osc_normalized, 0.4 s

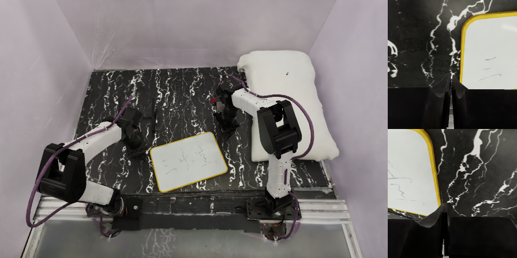R 294 -133 49, -8 19 -98, 31 -93 -20, 0. L 197 206 52, 11 -13 -99, 30 -94 16, 0. Camera -187 -30 926, 51 3 -86, 1 -100 -3

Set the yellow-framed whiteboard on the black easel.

[0.000, 0.000, 0.000, 0.000, 0.000, 0.000, 1.00, -0.001, 0.000, -0.002, 0.003, -0.003, 0.003, 1.00]
